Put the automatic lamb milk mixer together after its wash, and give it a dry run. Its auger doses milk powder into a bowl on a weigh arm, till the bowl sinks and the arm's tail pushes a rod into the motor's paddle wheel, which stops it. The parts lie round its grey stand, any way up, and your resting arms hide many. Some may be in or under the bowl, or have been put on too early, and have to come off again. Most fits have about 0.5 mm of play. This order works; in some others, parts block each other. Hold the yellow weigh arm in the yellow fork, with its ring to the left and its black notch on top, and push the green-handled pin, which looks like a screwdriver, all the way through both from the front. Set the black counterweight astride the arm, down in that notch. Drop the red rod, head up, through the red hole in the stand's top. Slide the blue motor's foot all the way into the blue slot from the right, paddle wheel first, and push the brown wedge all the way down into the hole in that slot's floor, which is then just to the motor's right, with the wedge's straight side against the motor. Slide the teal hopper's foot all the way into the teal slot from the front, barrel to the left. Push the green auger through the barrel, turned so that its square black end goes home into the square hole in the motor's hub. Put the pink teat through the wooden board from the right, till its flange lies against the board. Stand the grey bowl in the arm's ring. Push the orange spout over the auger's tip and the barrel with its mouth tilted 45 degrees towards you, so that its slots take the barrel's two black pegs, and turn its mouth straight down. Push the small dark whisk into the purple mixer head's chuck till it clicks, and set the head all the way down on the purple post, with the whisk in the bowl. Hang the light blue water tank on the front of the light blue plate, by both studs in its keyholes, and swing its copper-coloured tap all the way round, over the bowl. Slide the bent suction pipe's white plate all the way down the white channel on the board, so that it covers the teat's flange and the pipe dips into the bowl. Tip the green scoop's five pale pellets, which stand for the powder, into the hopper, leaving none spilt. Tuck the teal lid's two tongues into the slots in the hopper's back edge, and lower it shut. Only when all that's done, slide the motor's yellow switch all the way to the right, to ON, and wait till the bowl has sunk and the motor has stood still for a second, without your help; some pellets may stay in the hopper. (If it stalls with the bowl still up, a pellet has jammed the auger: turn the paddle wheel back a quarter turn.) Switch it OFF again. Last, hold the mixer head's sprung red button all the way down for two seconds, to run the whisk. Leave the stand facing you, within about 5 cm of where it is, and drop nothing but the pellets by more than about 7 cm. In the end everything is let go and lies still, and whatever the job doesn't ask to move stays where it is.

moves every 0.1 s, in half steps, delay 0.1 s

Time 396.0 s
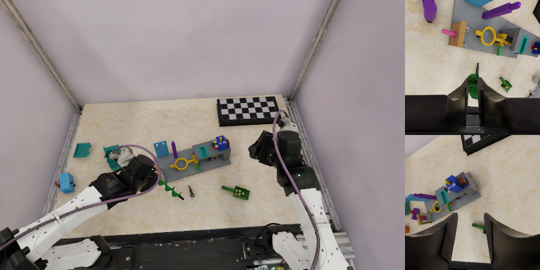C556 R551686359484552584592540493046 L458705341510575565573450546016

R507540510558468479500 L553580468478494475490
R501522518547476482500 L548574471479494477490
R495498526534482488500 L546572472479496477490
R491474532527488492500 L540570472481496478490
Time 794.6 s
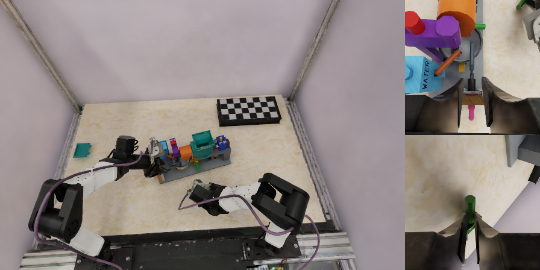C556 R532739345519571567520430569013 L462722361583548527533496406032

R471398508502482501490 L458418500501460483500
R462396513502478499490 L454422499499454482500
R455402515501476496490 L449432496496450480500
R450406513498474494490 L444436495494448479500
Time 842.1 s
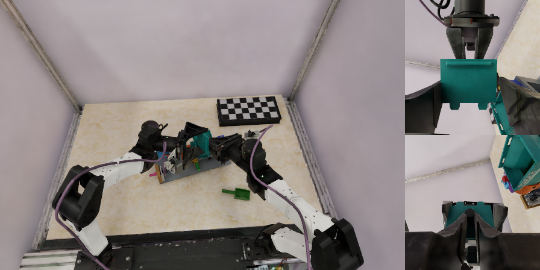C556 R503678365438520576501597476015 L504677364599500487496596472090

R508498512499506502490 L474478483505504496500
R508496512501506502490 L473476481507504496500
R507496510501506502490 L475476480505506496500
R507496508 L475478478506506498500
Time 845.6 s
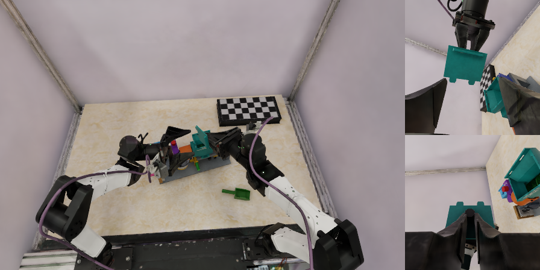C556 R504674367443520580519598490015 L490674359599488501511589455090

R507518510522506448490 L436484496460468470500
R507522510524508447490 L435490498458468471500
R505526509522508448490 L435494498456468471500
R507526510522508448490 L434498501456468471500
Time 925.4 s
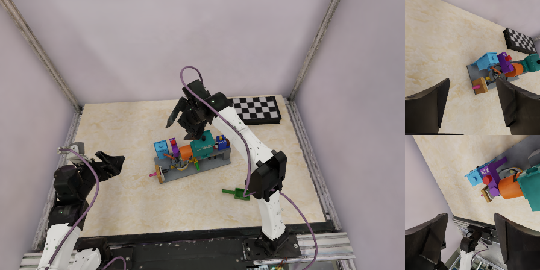C556 R478682377452580536578558475080 L419688353518526595587451497081

R582468495522506481500
R588464495525506480500
R591460496530506481500
R591468496530506481500
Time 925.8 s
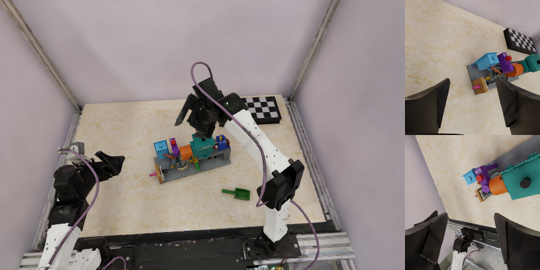C556 R489673374456578545581556482080 L419688353518526595587451497081

R594476500532506480500
R593478504536506481500
R590482509537506483500
R590492509539506482500
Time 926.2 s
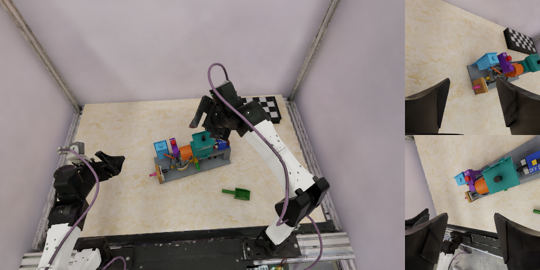C556 R503668368461573556584553490080 L419688353518526595587451497081

R589496511541506484500
R583504513539506484500
R582510516541504484500
R580516518541504484500
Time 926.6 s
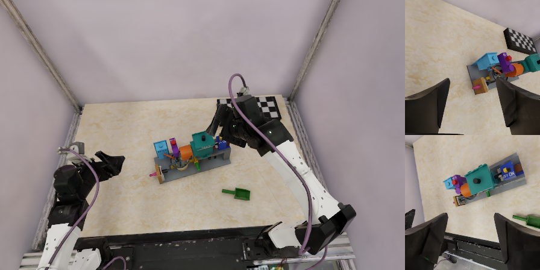C556 R517668364465565567587549498080 L419688353518526595587451497081

R580524518541504484500
R578530517539504484500
R574532518540504486500
R568534518538502487500
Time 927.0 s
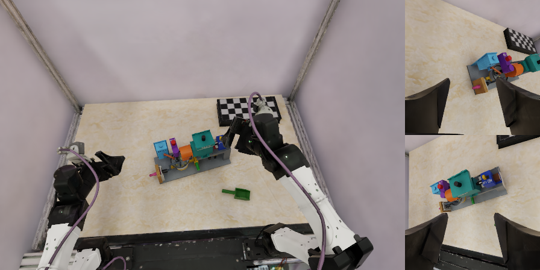C556 R530673361470555578590543505080 L419688353518526595587451497081

R563540517536500487500
R557542517534498488500
R551542516532496489500
R532526518525496493500
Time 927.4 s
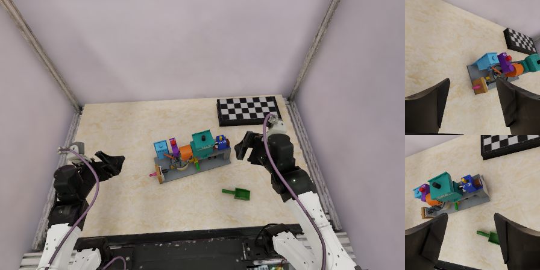C556 R542682359475544586593536509080 L419688353518526595587451497081

R525518520521494494500
R516514520519494494500
R520522517515496495500
R517526514512496497500
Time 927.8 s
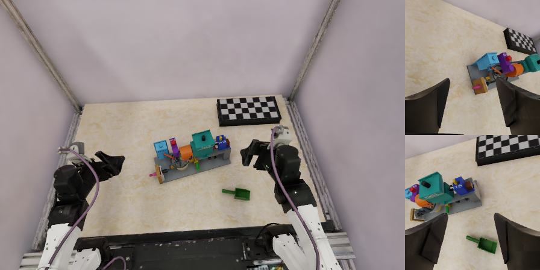C556 R548687359475536590594532513080 L419688353518526595587451497081

R515516514512496497500
R511512518510496497500
R509512516508498498500
R509512516506498498500
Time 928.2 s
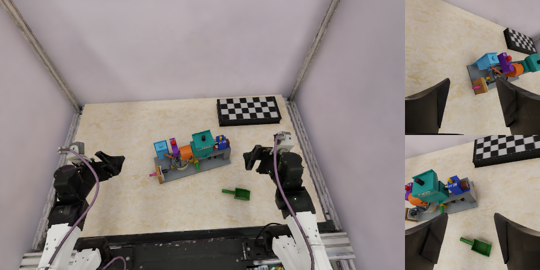C556 R550689358475531592594530516080 L419688353518526595587451497081

R510514514506498498500
R512516513
R508512514
R505506515
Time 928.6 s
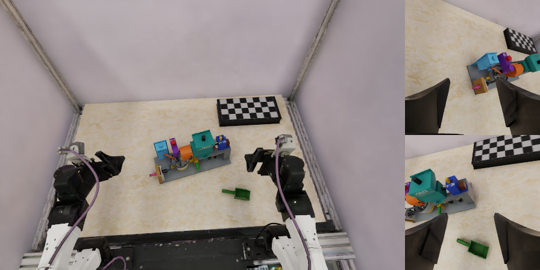C556 R552691358475529592594528517080 L419688353518526595587451497081

R501504516
R503504516
R503506516
R502508514
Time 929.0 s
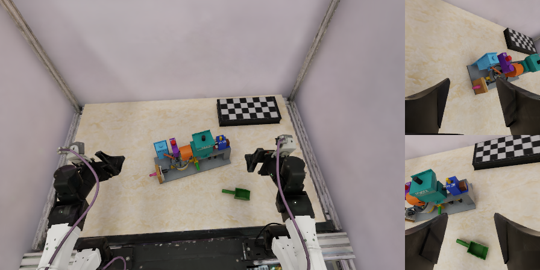C556 R552690358474528592594528518080 L419688353518526595587451497081

R504508513
R503506510
R501502504
hold
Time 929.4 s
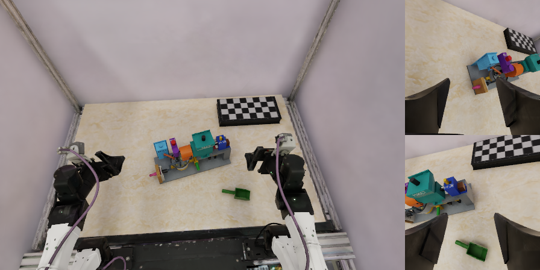C556 R552692360474529592594528517080 L419688353518526595587451497081

hold
hold
hold
hold
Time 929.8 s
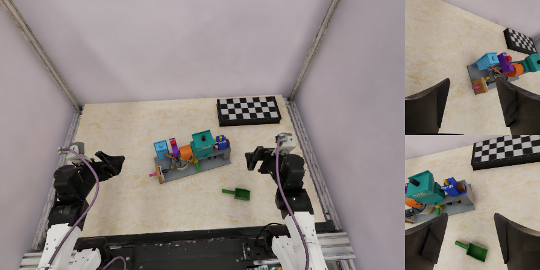C556 R552692360474529592594528517080 L419688353518526595587451497081

hold
hold
hold
hold
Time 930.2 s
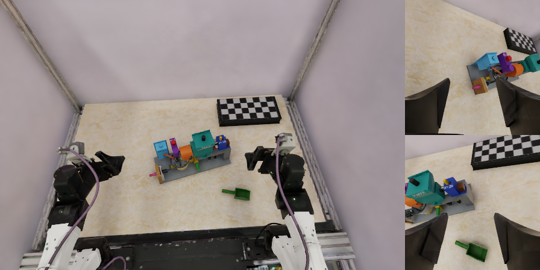C556 R552692360474529592594528517080 L419688353518526595587451497081

hold
hold
hold
hold
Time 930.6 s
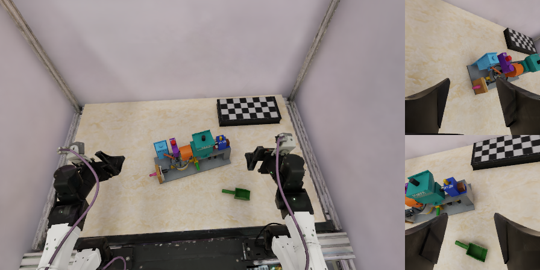C556 R552692360474529592594528517080 L419688353518526595587451497081

hold
hold
hold
hold
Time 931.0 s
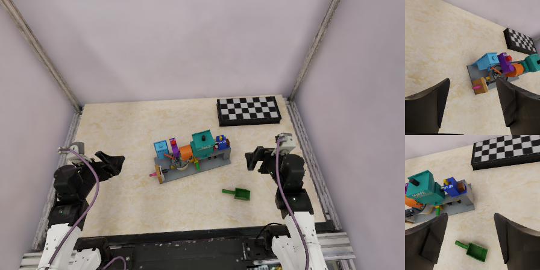C556 R552692360474529592594528517080 L419688353518526595587451497081

done
